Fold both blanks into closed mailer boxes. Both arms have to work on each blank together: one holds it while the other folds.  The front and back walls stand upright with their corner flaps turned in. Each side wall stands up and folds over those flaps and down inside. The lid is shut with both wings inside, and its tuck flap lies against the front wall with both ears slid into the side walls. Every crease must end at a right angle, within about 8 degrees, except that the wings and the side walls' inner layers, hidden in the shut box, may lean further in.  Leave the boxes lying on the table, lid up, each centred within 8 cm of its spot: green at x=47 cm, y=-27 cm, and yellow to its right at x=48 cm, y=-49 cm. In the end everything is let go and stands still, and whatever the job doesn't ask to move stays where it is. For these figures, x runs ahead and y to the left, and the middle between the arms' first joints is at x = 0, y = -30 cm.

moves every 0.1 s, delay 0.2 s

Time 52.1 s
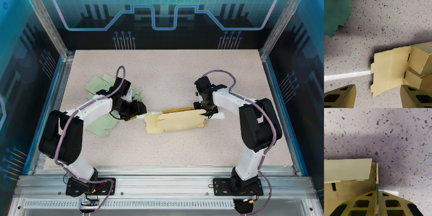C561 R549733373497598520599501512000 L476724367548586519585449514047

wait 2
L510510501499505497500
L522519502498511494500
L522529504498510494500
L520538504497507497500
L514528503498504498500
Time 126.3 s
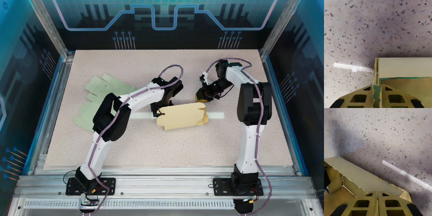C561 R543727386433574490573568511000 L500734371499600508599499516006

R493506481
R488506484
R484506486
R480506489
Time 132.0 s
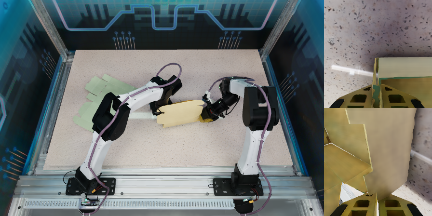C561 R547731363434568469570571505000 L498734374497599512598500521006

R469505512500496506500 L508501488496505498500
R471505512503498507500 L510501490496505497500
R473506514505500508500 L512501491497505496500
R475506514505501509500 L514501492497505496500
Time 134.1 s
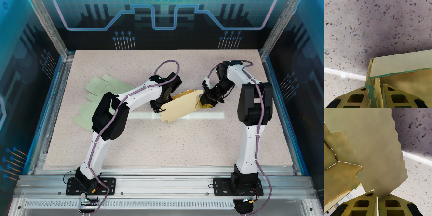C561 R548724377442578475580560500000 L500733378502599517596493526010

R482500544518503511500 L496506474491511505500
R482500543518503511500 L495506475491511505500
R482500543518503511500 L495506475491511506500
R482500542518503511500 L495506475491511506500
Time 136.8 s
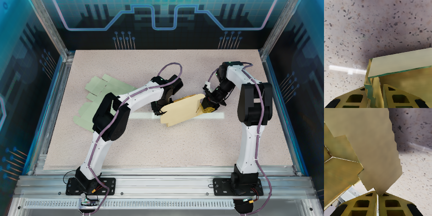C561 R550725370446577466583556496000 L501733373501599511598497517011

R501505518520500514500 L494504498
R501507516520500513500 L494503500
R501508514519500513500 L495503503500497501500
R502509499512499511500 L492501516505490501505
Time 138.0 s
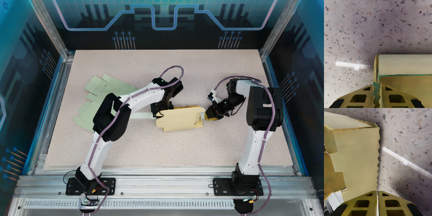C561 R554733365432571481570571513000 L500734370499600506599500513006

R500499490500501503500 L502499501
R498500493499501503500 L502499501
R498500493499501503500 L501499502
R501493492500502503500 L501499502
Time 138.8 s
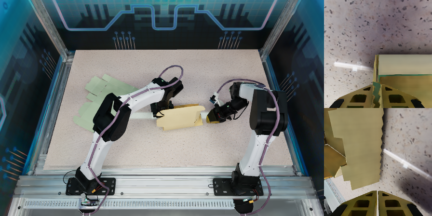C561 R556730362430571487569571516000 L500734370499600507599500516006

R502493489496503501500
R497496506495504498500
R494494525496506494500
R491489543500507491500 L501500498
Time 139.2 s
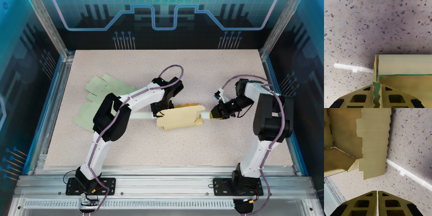C561 R558726364431572493570569518000 L500734371499600509599500516006

R489490552501506489500 L500501498
R493502533497505491500 L500500498
R498511515494505494500 L500500498
R502515501492504496500 L500500498
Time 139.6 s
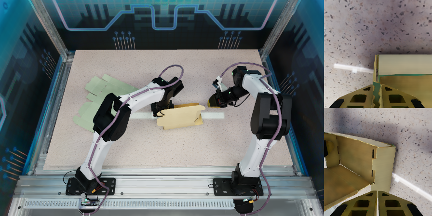C561 R555718379435576502575563521000 L500734371499600509599500516006

R502514499493503496500 L500501498
R502514499494502497500 L500500498
R502513499494502497500 L500500498
R501510499496501498500 L500500498
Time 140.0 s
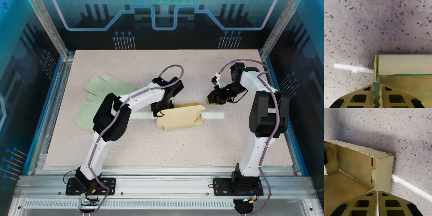C561 R555719379437577501576562517000 L500734371499600509599500516006

R500505500498501498500 L500500498
L501500498
L500500498
hold
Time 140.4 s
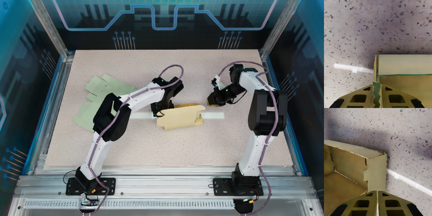C561 R556722379438579499578561513000 L500734371499600509599500516006

hold
hold
hold
R499501499497499491540 L499501499499500500514
R498502497493499481540 L499501499499500500509
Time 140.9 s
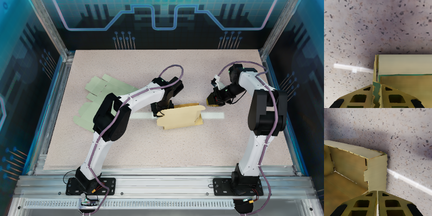C561 R555722379438579499578561513000 L500734371499600509599500516006

R495502497491499474526
R495504494489500472505 L499500498
R497508491490502472500 L498500499499500502500
R499509490493504472500 L497500501499500504500
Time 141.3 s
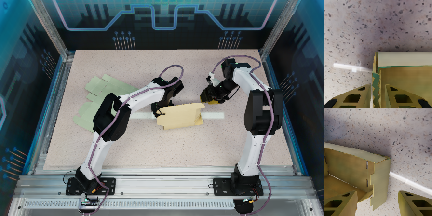C561 R551720381452588497586548516043 L500734371500600508599499515015

R498509488495504473500 L498500502499500505500
R496507490497503474500 L499500503499500505500
R500506493498503482500 L497500502500500504495
R506505495498503489500 L496500501501499503495
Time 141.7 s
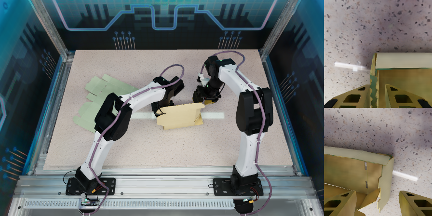C561 R546721380475596493595526515044 L501734371498600507599501515015

R511505497498503493500 L495500501501499503493
R511504499498503495500 L496499501501499503494
R510514499498502496500 L496499501501500503495
R509523500498502497500 L496500501501499503495
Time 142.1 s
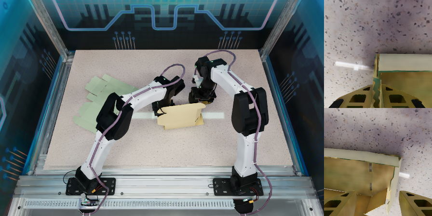C561 R543721379483598494597518516044 L501734372497600506599502515006

R509532499498502497500 L496500502501499502495
R510538497498502497500 L497500502501499502505
R510531496498501497500 L498500501
R510521498499501498500
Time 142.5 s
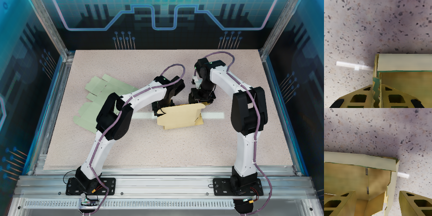C561 R543725379484598493597517515044 L500734372496600506599503515006

R518512501
R527509501
R531508500498501498500
R530506500
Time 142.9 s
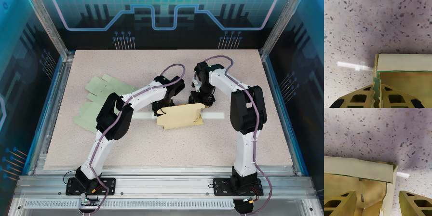C561 R545730379484599493598517514044 L500734372496600506599503515006

R526507498499498498500
R524508497499497498500
R522510496498498498500
R521512495498498498500
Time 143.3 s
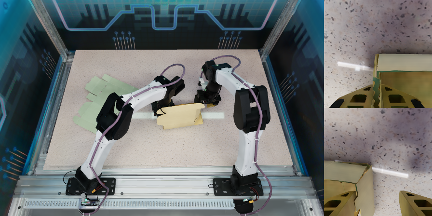C561 R552730381484599494598516512044 L500734372495600507599504516006

R518514494498498497500
R515515494498498497500
R512513494498498498500
R511512495498499498500
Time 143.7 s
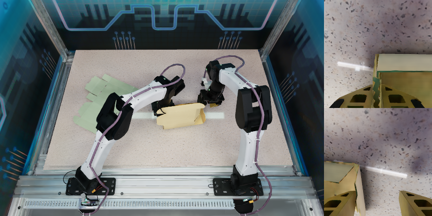C561 R555731382484599494598516512044 L500734372495600507599504516006

R511511493497499498500
R510511492497499498500
R508494492497499503500
R506477493497499507500
R505478494498499507500
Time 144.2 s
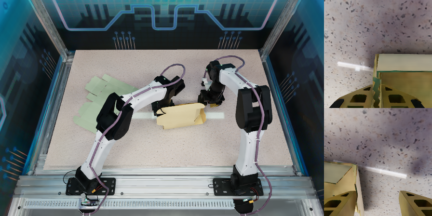C561 R555731382484599494598516513044 L500734372495600507599504516006

R501480496499500507500
R477479503499500518506
R455473511498500530506
R441470521499501538500
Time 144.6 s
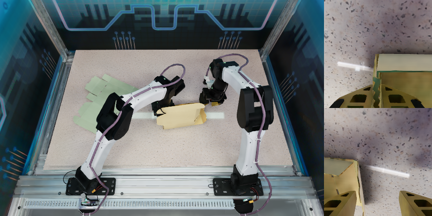C561 R555727382478597492597523511047 L500734372495600507599504516006

R436477521496500540500
R456491507494500529500
R474497499494500517500
R487497495496500509500
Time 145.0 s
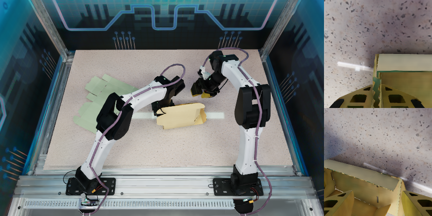C561 R540720391448585495584552512049 L500734372495600507599504516006

R493498496497500506500
R495499496497500504500
R496500497498500504500
R496500497498500504500
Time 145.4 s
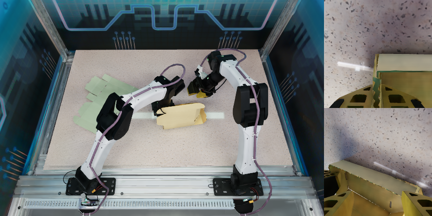C561 R538719391444583494582556511049 L500734372495600507599504516006

R497501497498500503500
R498502497
R500502497
R501503498
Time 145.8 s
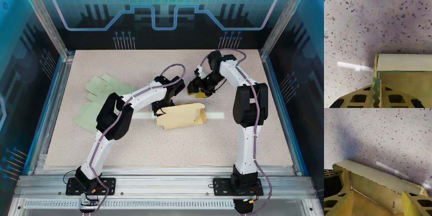C561 R537718390442581493580559511049 L500734372495600507599504516006

R501503498
R501503498
R501502498
R501502498
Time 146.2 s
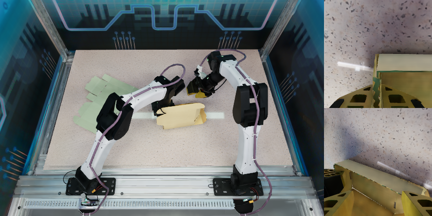C561 R537719390441580493580559511049 L500734372495600507599504516006

R501502498
R501501498
R501501498
hold
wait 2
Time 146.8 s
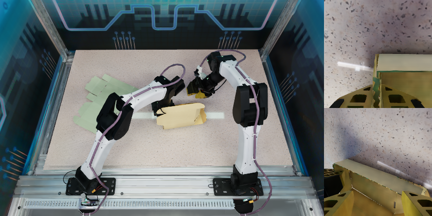C561 R537719390441580492580559510049 L500734372495600507599504516006

hold
hold
R498503500501501491513
R496507501502502483513
R491508500504501478506
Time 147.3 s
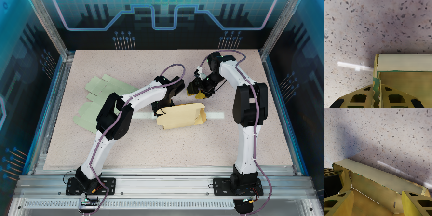C561 R537719390441581492580559510053 L500734372495600507599504516006

R488506501505500476500
R493501506506501483500
R499496511507502490500
R504500514507503494500
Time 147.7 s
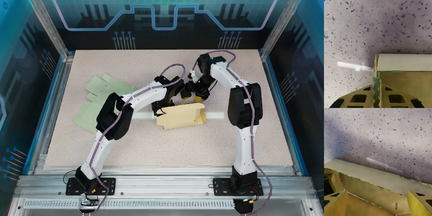C561 R531723386458590490589543512062 L500734372495600507599504516006

R505506515507503496500
R504512514507502497500
R503517511506501498500
R503513511505501498500
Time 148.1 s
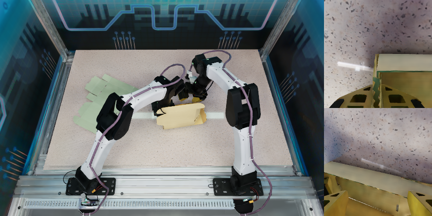C561 R531725386461592491591540511062 L500734372495600507599504516006

R503507511505501498500
R503507509504501498500
R504507509504501498500
R504504505504501498500
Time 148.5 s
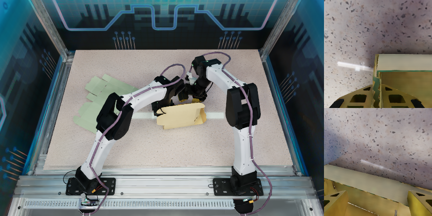C561 R531727386461592492591540512062 L500734372495600507599504516006

R504503501505501498500
R505502494504501498500
R505495491505501498500
R506492488503500498500
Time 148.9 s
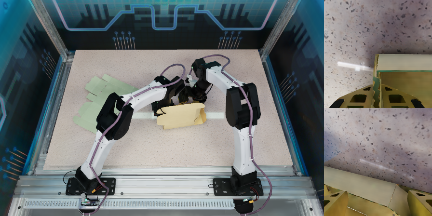C561 R532730385461592491591540511062 L500734372495600507599504516006

R506492484500499497500
R502492486499498497495
R498488487499497498495
R494486490500497498490
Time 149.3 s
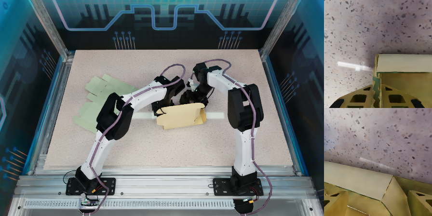C561 R533732380462592489592539509061 L500734372495600507599504516006

R492487491500497498491
R492487494501498499495
R492487497
R495487500
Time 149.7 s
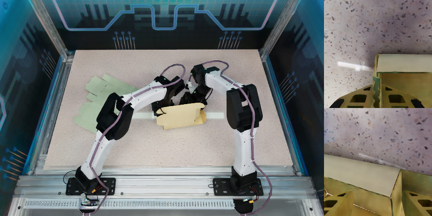C561 R532732377463592486592539511050 L500734372495600507599504516006

R497487501
R498486501
R498486501
R510483502502499502505
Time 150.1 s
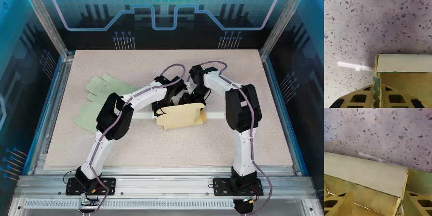C561 R530732376463592485592538511049 L500734372495600507599504516006

R523480504502498504505
R531481507503499504500
R535485510503499503500
R530490509505499503500
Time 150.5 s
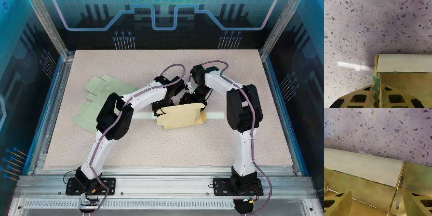C561 R533731376463592484592538510053 L500734372495600507599504516006

R524494507505498503500
R519498505506497500500
R518503503506498498500
R514505503506498496500
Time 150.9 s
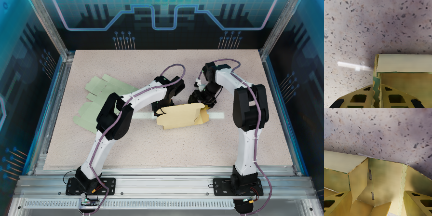C561 R544730379462591486592539508053 L500734372495600507599504516006

R513506505507498495500
R510502508507498496500
R508499508507498498500
R506497507506498499500
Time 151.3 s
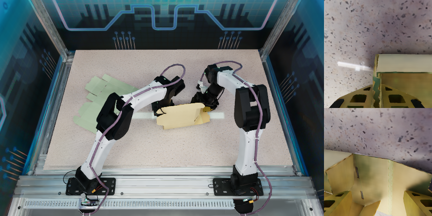C561 R546732377465593486593536508053 L500734372495600507599504516006

R505496505505498500500
R504484503503498501495
R504473501501497501495
R502462504501497502493
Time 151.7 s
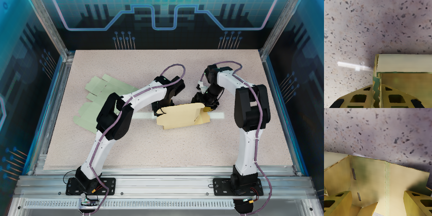C561 R546733377466593486593535509052 L500734372495600507599504516006

R501454508503497503495
R501464506503498503500
R502477500501498503500
R503486497
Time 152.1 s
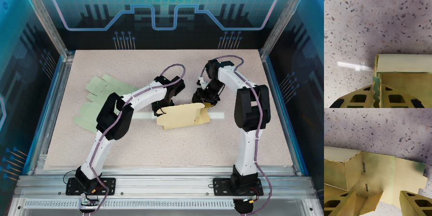C561 R546725379466593487593535510045 L500734372495600507599504516006

R502489499501499503500
R502489502502499503500
R501489503502499503500
R501490503503499503500
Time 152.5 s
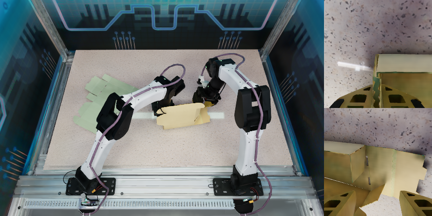C561 R546723378466593485593536510045 L500734372495600507599504516006

R500491503503499502500
R499495502
hold
hold
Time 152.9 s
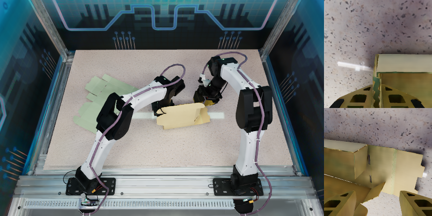C561 R547720379464592487592537512045 L500734372495600507599504516006

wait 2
R481492492494499506500
R462483483489497512500
R466487485490497510500
R476499487491498506500
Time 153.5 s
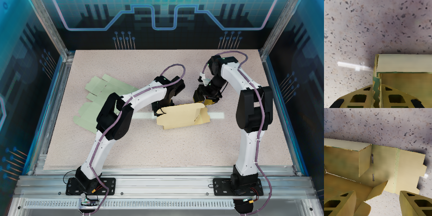C561 R545718379461591486591540512045 L500734372495600507599504516006

R490511483491499502500
R498515480491500500500
R500517476491499500500
R501515472491499500500
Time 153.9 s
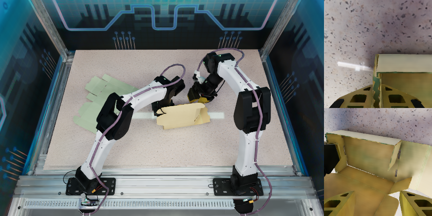C561 R538713377455588482587547514045 L500734372495600507599504516006

R500509480495499500500
R499503487
R504502493499499503500
R510505495498498504500
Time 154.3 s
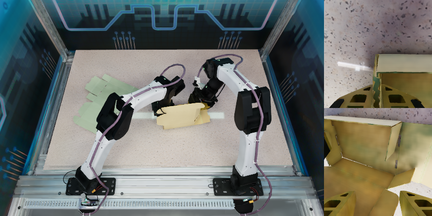C561 R539716371456586476587548511045 L500734372495600507599504516006

R514507495498498506500
R517508496497499506500
R514509491497500514500
R511510488498500521500
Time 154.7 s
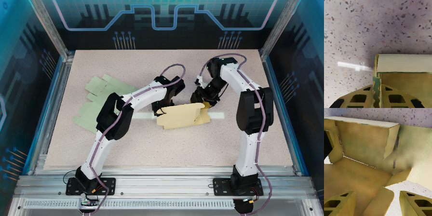C561 R542715372452585478585551513045 L500734372495600507599504516006

R508512484500503527500
R505509487505505531500
R500506486508508531500
R498505485509509530500
